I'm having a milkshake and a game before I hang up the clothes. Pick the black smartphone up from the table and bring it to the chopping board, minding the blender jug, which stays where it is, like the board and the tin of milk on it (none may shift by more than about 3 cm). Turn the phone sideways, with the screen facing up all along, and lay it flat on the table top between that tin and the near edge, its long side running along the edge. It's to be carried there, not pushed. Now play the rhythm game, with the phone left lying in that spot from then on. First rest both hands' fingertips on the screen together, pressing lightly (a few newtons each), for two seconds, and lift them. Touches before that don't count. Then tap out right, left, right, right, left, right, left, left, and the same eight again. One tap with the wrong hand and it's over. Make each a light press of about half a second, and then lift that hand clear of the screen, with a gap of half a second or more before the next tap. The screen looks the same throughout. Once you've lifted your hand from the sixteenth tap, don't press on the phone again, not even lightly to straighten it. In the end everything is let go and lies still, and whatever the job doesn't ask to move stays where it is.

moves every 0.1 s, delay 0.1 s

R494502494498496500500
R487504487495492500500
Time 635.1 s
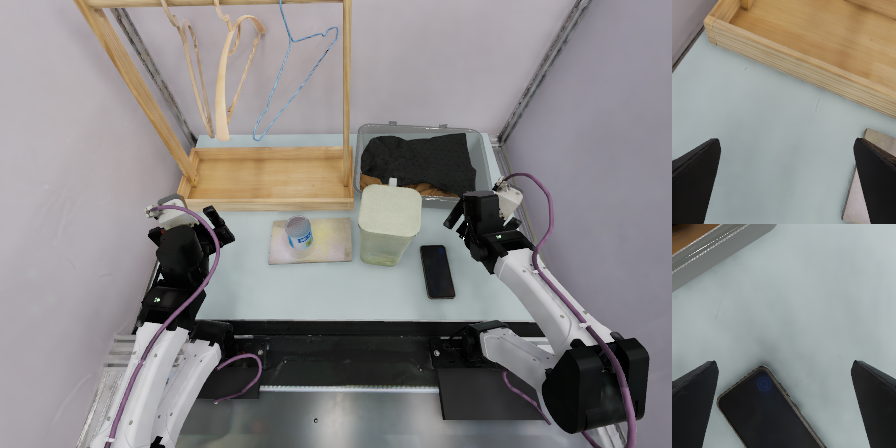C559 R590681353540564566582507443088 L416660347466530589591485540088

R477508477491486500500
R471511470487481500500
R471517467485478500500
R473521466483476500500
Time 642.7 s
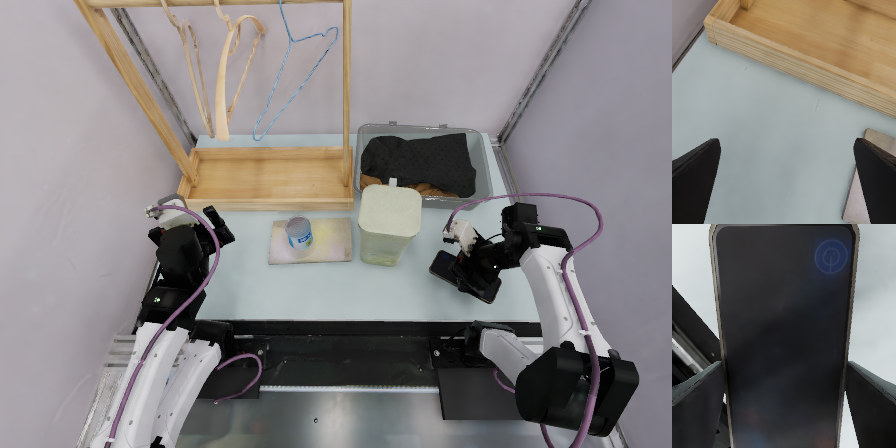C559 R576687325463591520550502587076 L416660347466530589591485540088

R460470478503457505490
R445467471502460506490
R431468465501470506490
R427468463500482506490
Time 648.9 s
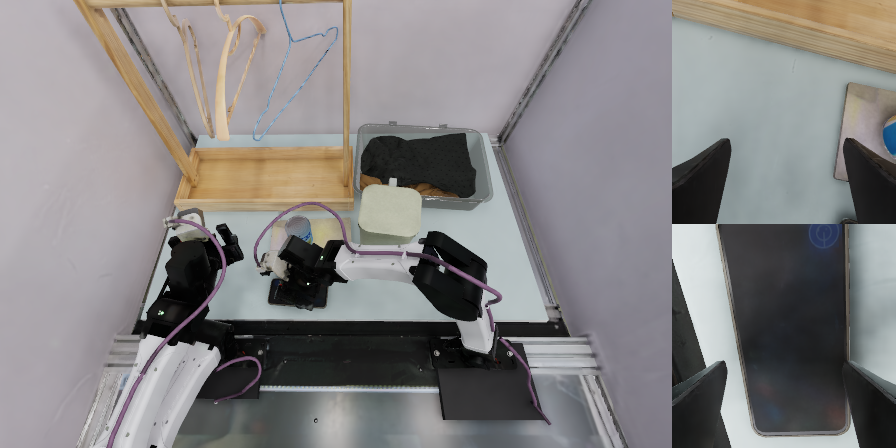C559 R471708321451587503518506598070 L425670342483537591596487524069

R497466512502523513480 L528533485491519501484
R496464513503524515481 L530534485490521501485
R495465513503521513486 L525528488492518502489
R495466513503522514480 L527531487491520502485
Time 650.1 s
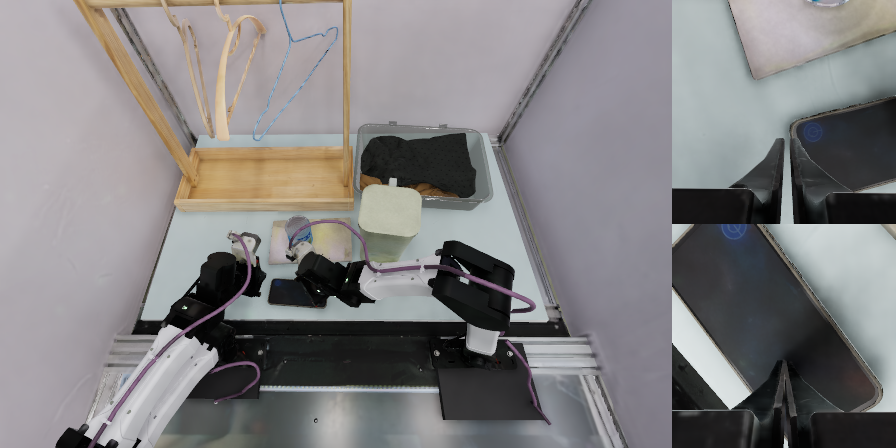C559 R475710322444577530565519573000 L449698331529563572595488472003

R497478513503518511500 L526510498498519498500
R498479512503514509500 L520509498499515498500
R499479512503513507500 L518506499500514498500
R500480511503511506500 L517503500501513498500
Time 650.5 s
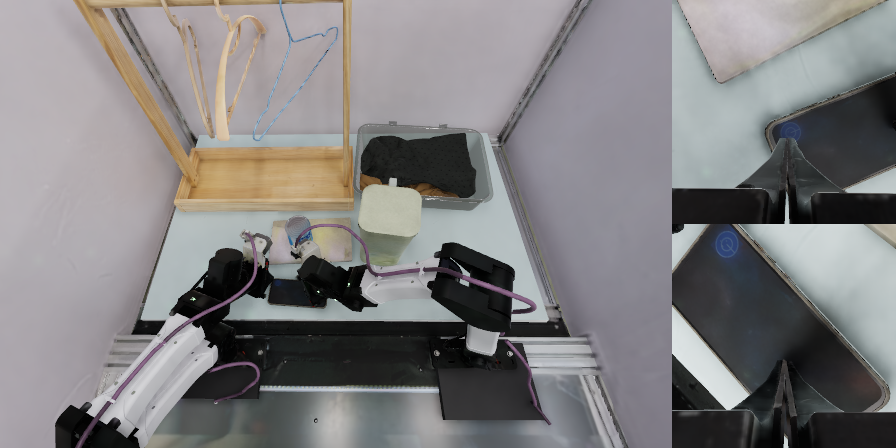C559 R475709323443573536572524566000 L454701330539566564591486460000

R500481511503511505500 L516503499500512498500
R500481510503510505500 L515505499499512498500
R500481510503509505500 L514502499501510498500
R500481510504508504500 L514501500501510498500
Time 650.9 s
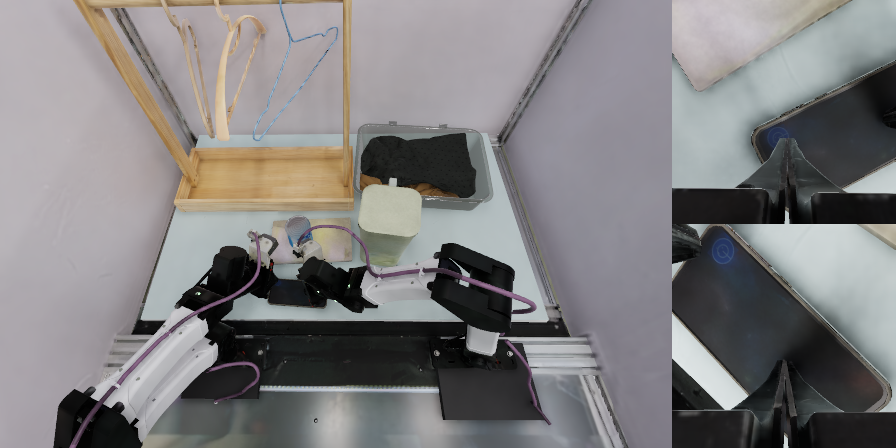C559 R475709323443573538574526562000 L457704330544568559587484454000

R500481510504507504500 L513501500501510498500
R500481509504506503500 L512501499501510498500
R500481509504506503500 L510499499501508498500
R500482508504505503500 L508496500502506498500
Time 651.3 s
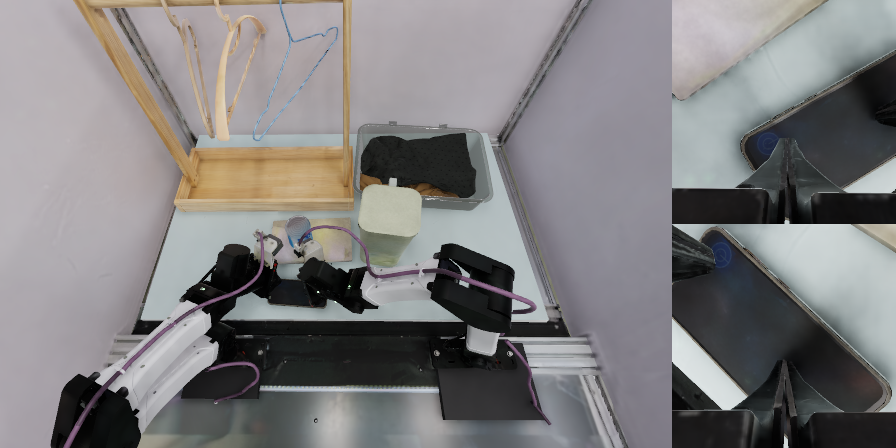C559 R475709324444572540576526560000 L459705329547569555584483449000

R500483506503503503500 L507495501503505498500
R499486504502502502500 L506495501503504498500
R500493502 L506495501503504498500
L505496501502503498500
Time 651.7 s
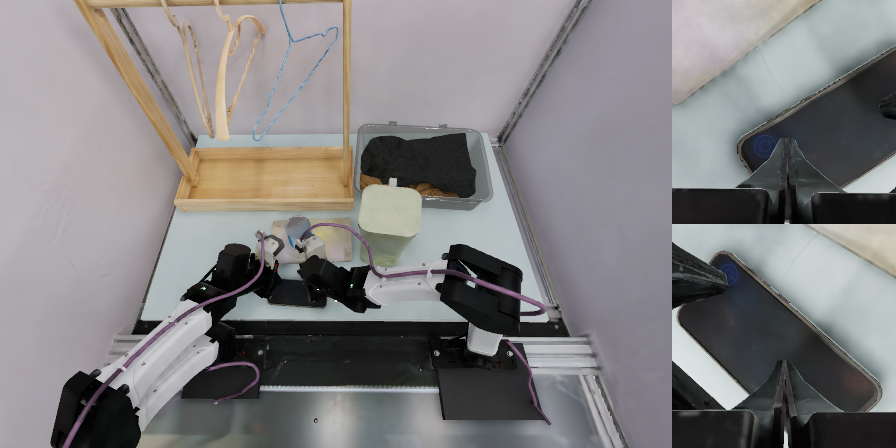C559 R475705326443569545577526558000 L460705329549569554583483447000

L504498500
L503499500
R498500500
R497500500
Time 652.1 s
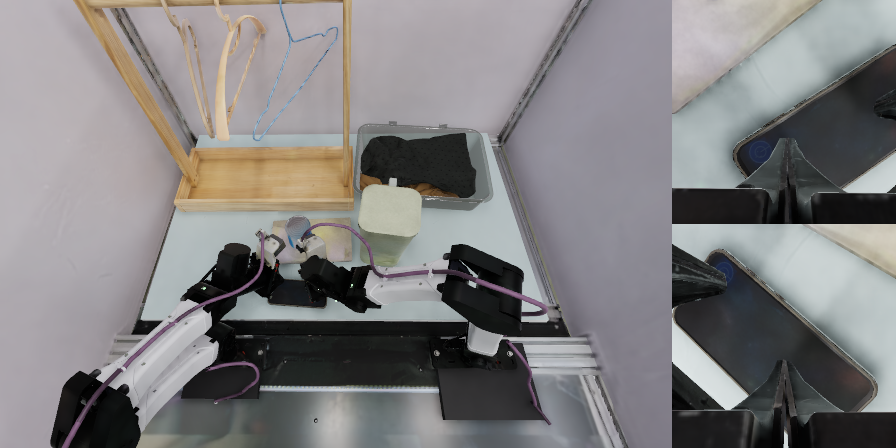C559 R476705326444570545578525558000 L461704330551567554581482445000

R497500500
R497500500
R497500500
R497500500
R497500500
hold
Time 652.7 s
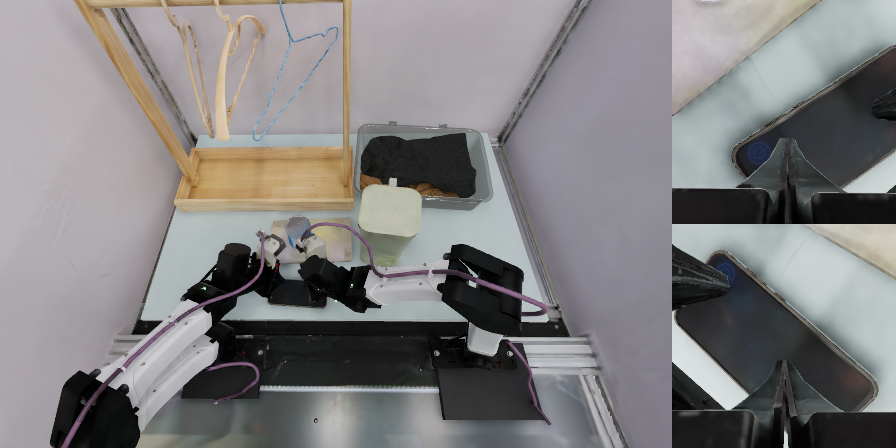C559 R475704326444569545578526558000 L461704330551567554581482445000

hold
R500503499
R500503499
R500502499
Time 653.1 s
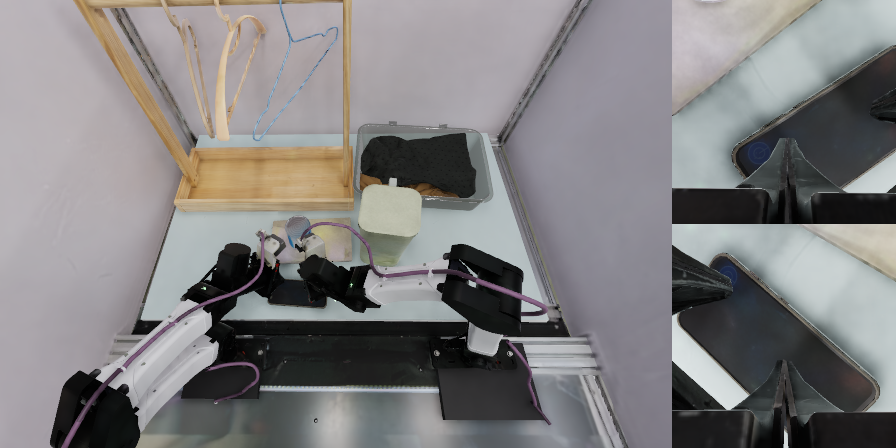C559 R475704326444569545578526558000 L461704330551567554581482445000

hold
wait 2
R508508496498499496500 L495508490495500502500
R516514494496500491500 L492515482490500505500
R517515494496500491500 L492515481489500505500
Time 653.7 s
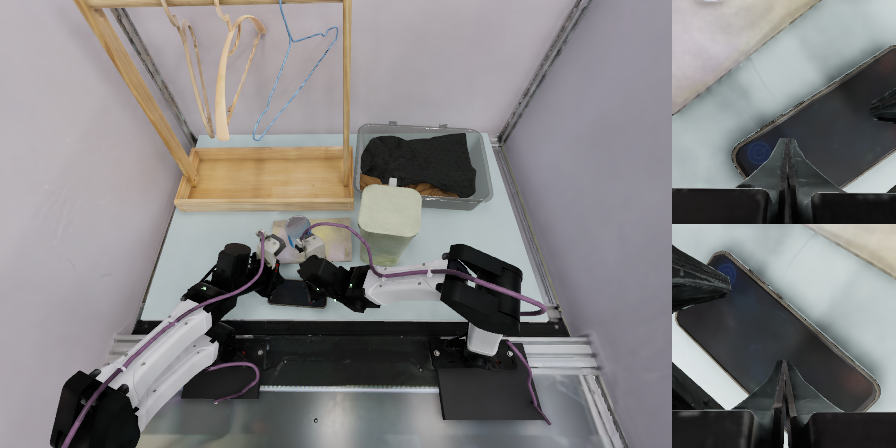C559 R475705326444570545578525558000 L461705329551567553581482445000

R522518492496500488500 L490519477487500506500
R522517492496500489500 L489517477487500505500
R523518492496500488500 L489516477488500505500
R519515494497500491500 L491513482490500505500
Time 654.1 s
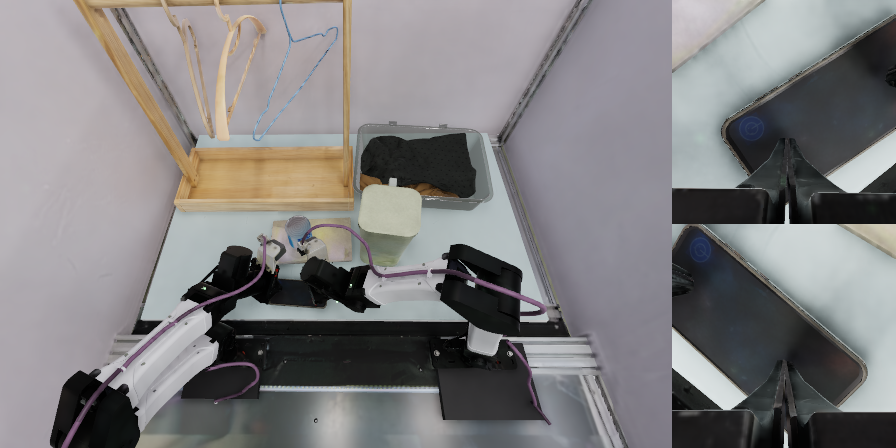C559 R479708324449575542579521557000 L459708324549574547582480446000

R518514494497500491500 L492512483491500504500
R517514494497500492500 L493511485492500504500
R517514494497500492500 L492511486493499504500
R519516493496500491500 L492511486493499504500
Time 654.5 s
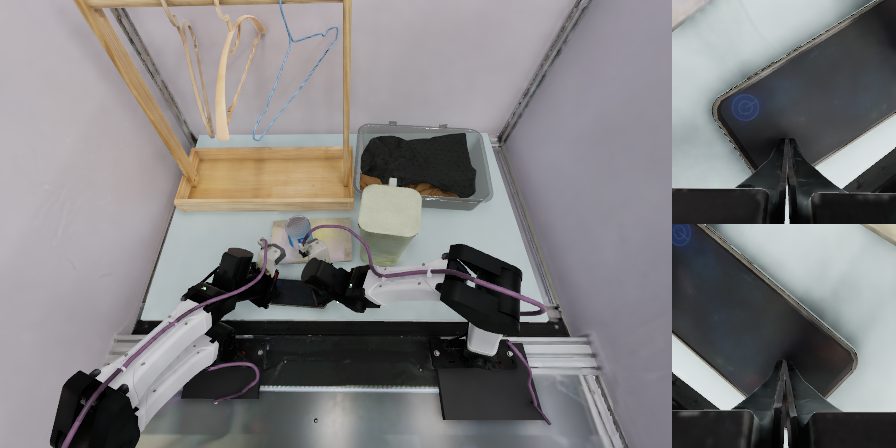C559 R481710323452578541580519557000 L458710321547577543582479447000

R521518492496499490500 L491512484492499504500
R523520491496499489500 L490514482491499505500
R524520491495499488500 L490514481491499505500
R524520491495500488500 L490514482491499505500
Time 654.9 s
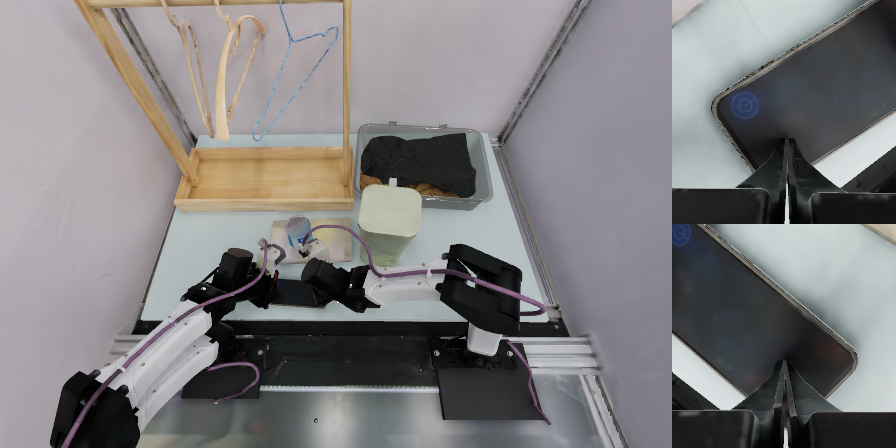C559 R481710323452578541580519557000 L458710321547577542582479447000

R524520491495500488500 L490514482491499505500
R523520491496499489500 L490514483491499505500
R523520492496500489500 L490514483491499505500
R523520492496500489500 L490514483491499505500
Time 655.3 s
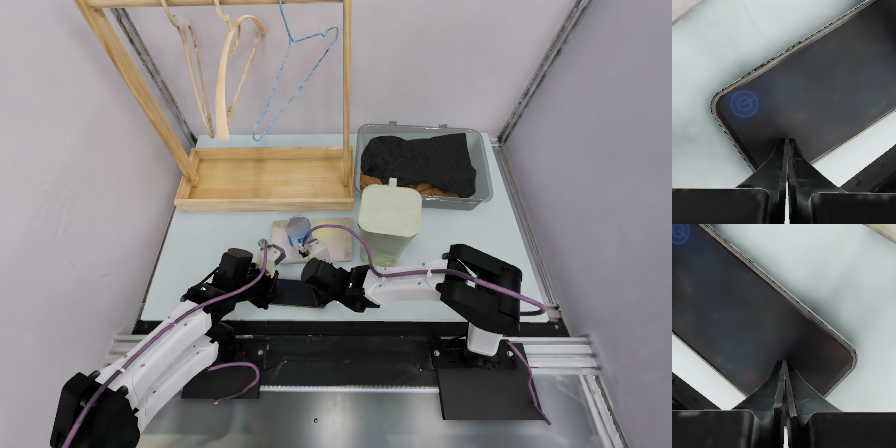C559 R482710323453578541580519557000 L458710321547578542582479447000

R523520492496500489500 L491514483491499505500
R522519492496500490500 L491514484491499505500
R521519492496500490500 L492513484492499504500
R521519492496500490500 L492513484492500504500
R521519492496500490500 L492513484492500504500
R521519492496500490500 L492513484492500504500
R521519492496500490500 L492513484492500504500
R521519492496500490500 L492513484492500504500
R521519492496500490500 L492513484492500504500
R522519492496500490500 L492513484492499504500
R521519492496500490500 L492513484492500504500
R521519492496499490500 L492513484492500504500
R521519492496499490500 L492513484492500504500
R521519492496500490500 L492513484492500504500
R521519492496499490500 L492513484492500504500
R521519492496500490500 L492513484492499504500
R521519492496500490500 L492513484492499504500
R521519492496499490500 L492513484492499504500
R521519492496500490500 L492513484492500504500
R521519492496500490500 L492513484492500504500
R521519491496499490500 L492513484492500504500
R521519492496500490500 L492513484492500504500
R521519492496500490500 L492513484492500504500
R521519492496500490500 L492513484492500504500
R506506497498500497500 L498503497498500501500
R491493502501500505500 L504494510505500498500
R482485505503500510500 L508486521511500496500
R474478508504500515500 L512479531517499494500
R474479508504500514500 L511479530516499494500
R476479508504500513500 L510480526514500494500
R480480507504501512500 L508484520511500495500
R482480507504501511500 L507486516509500496500
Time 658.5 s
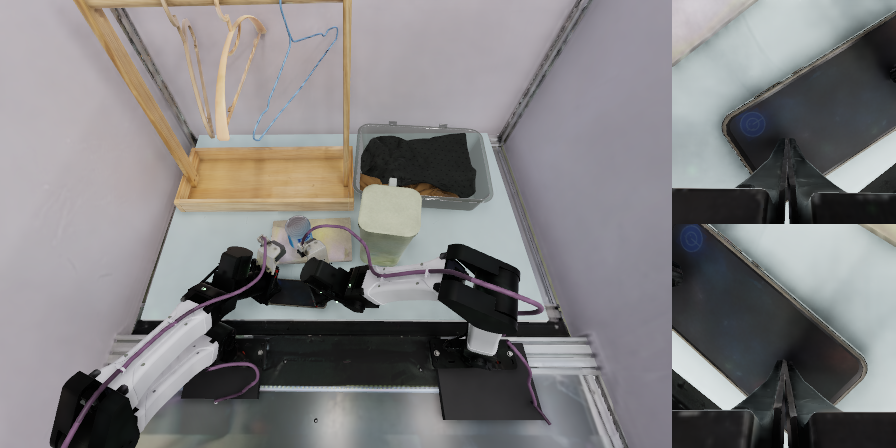C559 R480709323450577541579521557000 L459708325548574548582481446000

R482480507504501511500 L507487514508500496500
R484481507504501510500 L506488514508500496500
R486483506503501509500 L505489512507500497500
R488485505503501507500 L504491510505500497500
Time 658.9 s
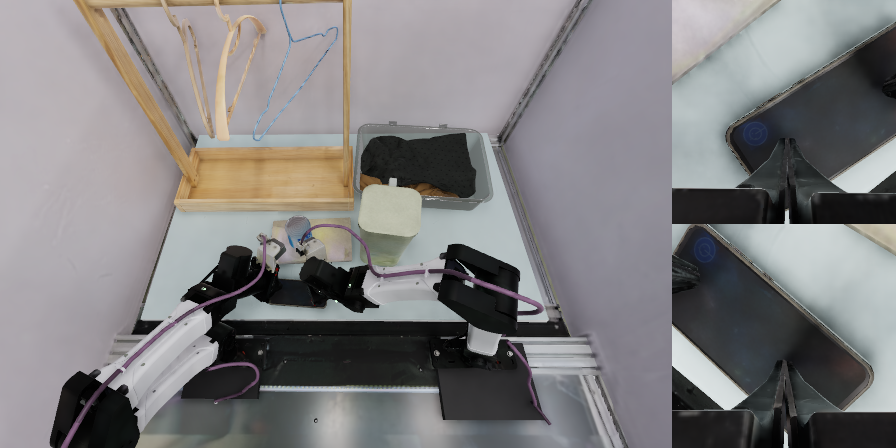C559 R477708324447574542578523558000 L460707327549571550582482446000

R492488504502501505500 L503494506503500498500
R495490503502501503500 L502496503
R497492502 L502498500
R498493502
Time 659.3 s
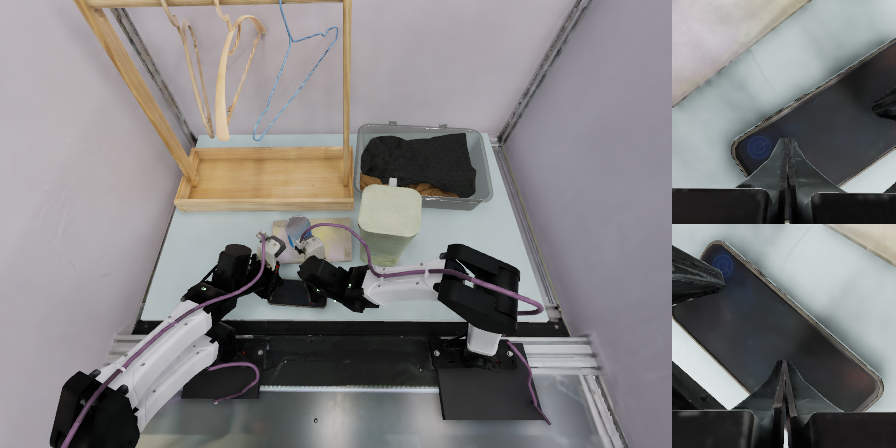C559 R475706325444571543577526558000 L460705329550568553582483445000

R499494502
R499494502
R499494502
R499495501
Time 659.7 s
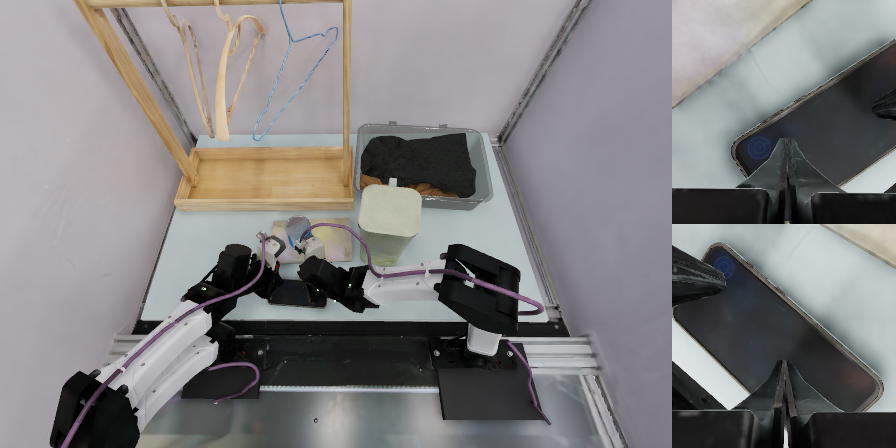C559 R475706325444571543578526558000 L460705329550568553582483445000

R499497500
hold
R502502499
R502503500
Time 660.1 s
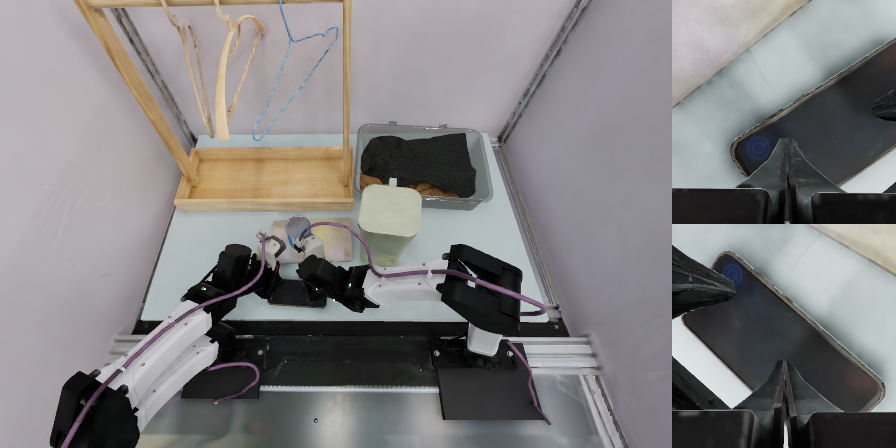C559 R474704325444570544577526558000 L461705329551568553582482445000

R502503500
R502503500
R502503500
R502503500
R502502500
R501502500
R501502499
hold
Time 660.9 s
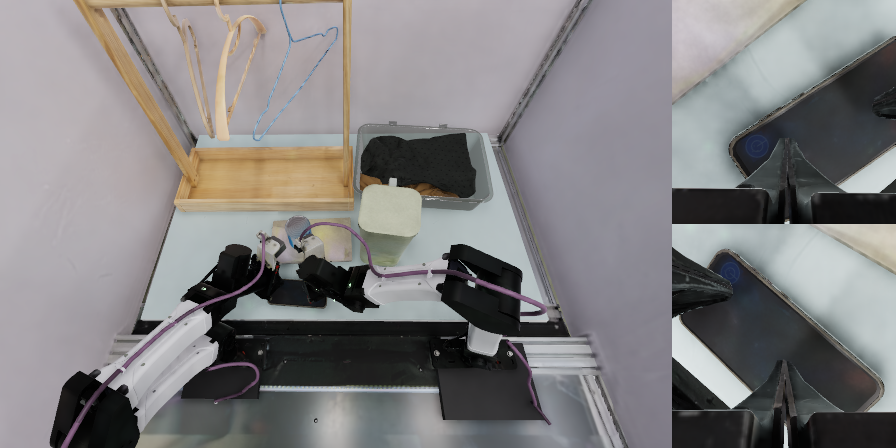C559 R475704325444570544578526558000 L461705328551569552582482445000

hold
R512510496497499494500
R524520492495499487500
R533530487493499482500
R538537483492498480500
R532534485493498483500
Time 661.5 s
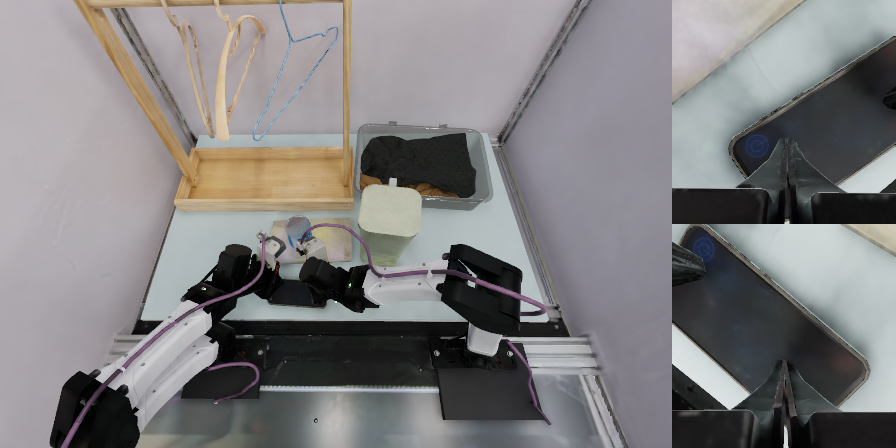C559 R480708324451576542580521557000 L461705328551569552582482445000

R527531487494498486500
R521526490495498490500
R520526490495498490500
R507511495498499497500
R494497500500499503500
R483488505503499510500
R471479509505499516500
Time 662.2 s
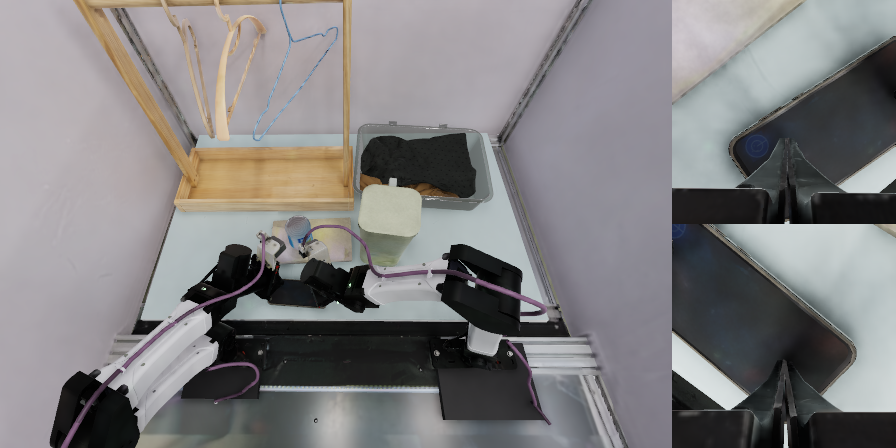C559 R482710323454579541581518556000 L461705328551569552582482445000

R472480508505499515500
R480485505503499512500
R488491502502499507500 L495509487493500503500
R492495501501499505500 L489519474486500506500
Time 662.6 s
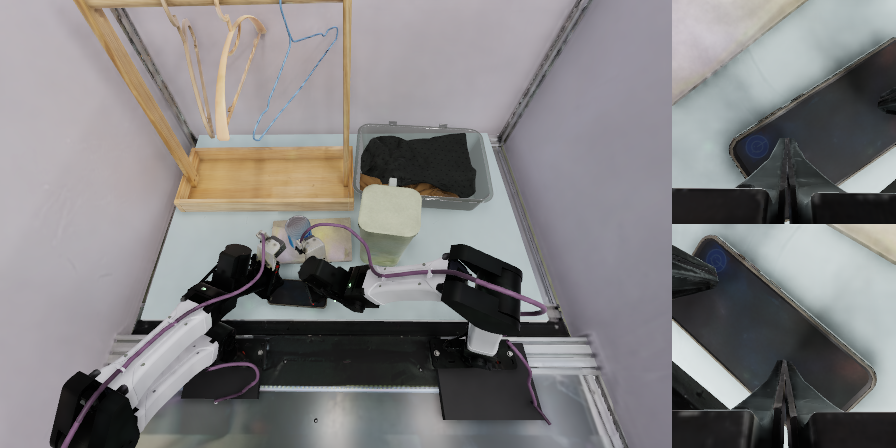C559 R476706325446572543578524557000 L461705328551569552582482445000

R494496500500499503500 L484527466482500509500
R495497500500499503500 L481532462480499511500
R496498499 L483527469484499509500
R497499499 L485523475488499508500
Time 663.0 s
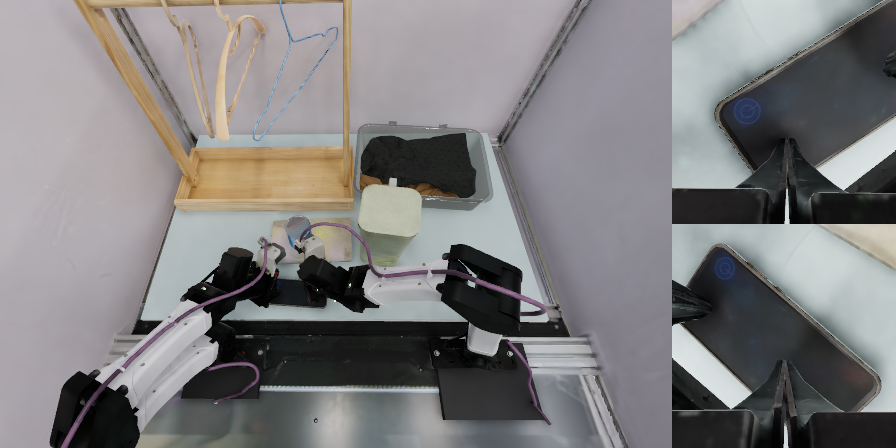C559 R475705325445571544578525557000 L458710322547577543583479447000

L487520480490499507500
L488520480491499507500
R501502499 L494509492496499503500
R502503499 L501498503502500499500
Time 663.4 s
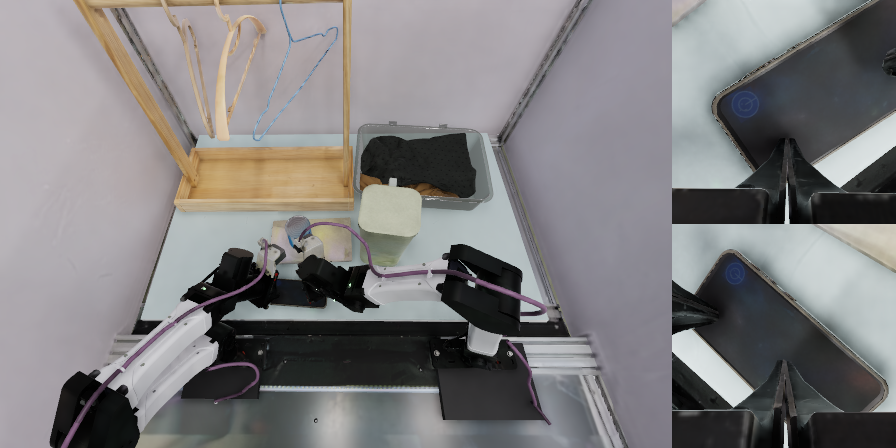C559 R474704325443570543577527558000 L458710321547578542583479448000

R502503500 L506489517509500497500
R502502500 L511479530517500494500
R502502500 L511481528516500494500
R503502500 L508484522513500495500
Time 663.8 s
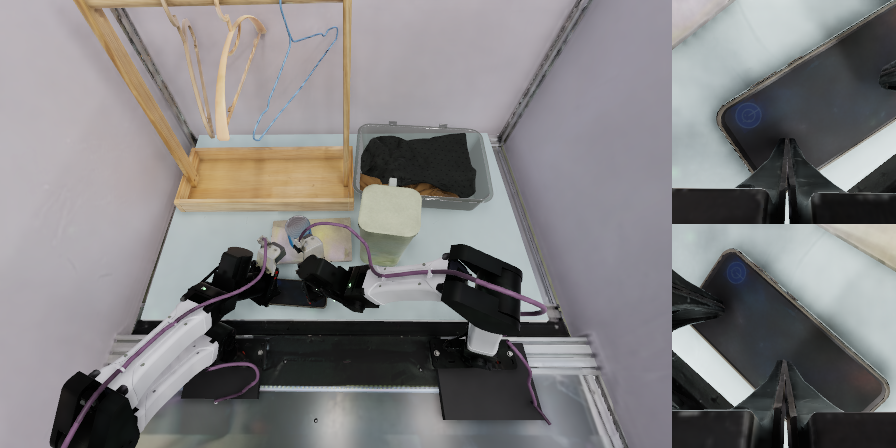C559 R474704325443570543577527558000 L459708324548574547582480447000

R514512496498500492500 L504491513507500497500
R526521492496500486500 L502496507504500499500
R536532488493500481500 L502498505
R542539485492499478500 L502497504
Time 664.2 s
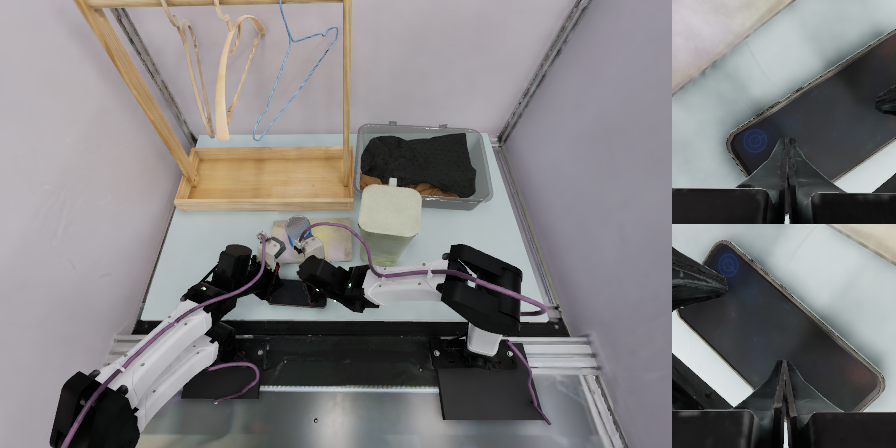C559 R476706324446573542578525558000 L460706327550570551582481445000

R537536486493499481500 L501498504
R532532488494499484500 L500499502
R524526491496499487500
R524526491496499487500
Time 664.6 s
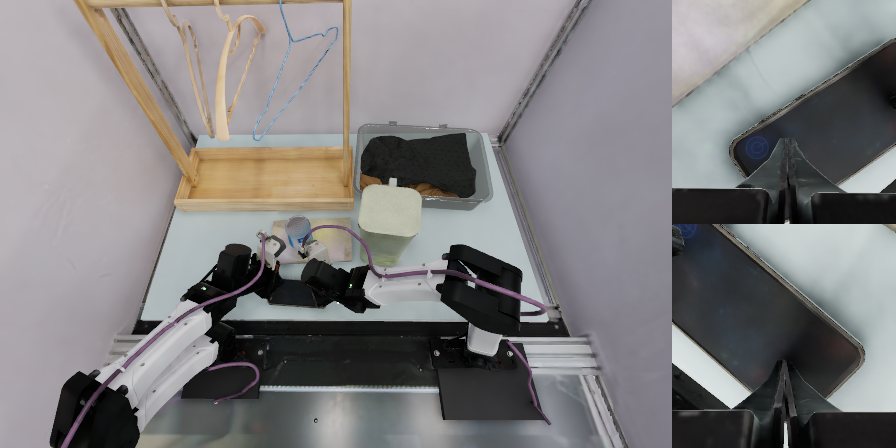C559 R481710322452578539579520557000 L461705329551568553581482445000

R511512497498500494500
R499497502501501500500 L499502499
R487488507503501507500
R475479511506501513500
R476480510505501513500
R482483509504501510500
R501499502501501499500
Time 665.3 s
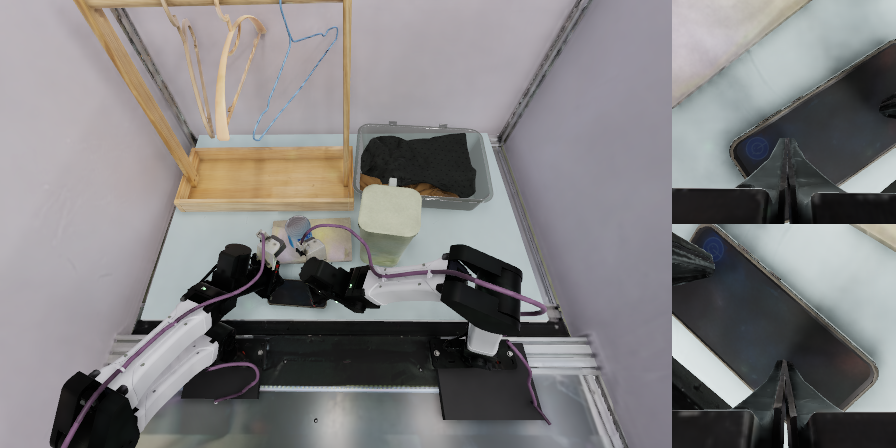C559 R477707323446573541578525558000 L461705329551568553581482445000

R517512496498501490500
R528524491495500484500
R536533488493500480500
R532531489494500482500
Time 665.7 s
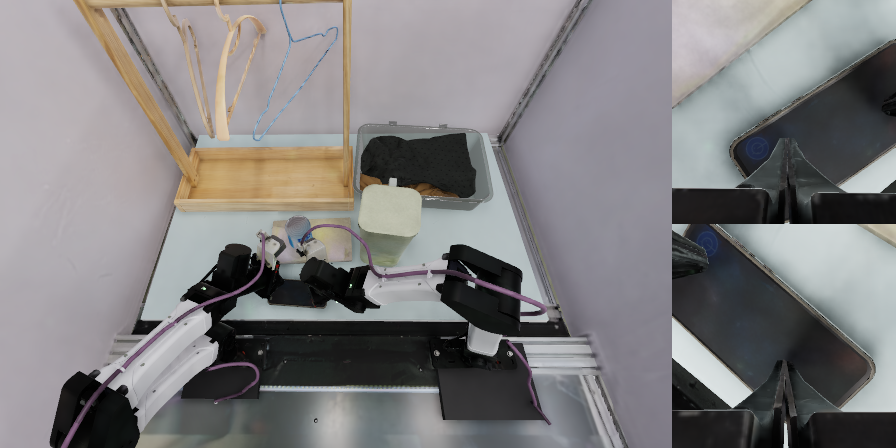C559 R479708323449576540579522558000 L461705329551568553581482445000

R528529490495499485500
R524526491496499487500
R524526491496499487500
R511512497498500494500
R499497502501501500500
R487488507503501507500
R475479511506501513500
R476480510506501513500
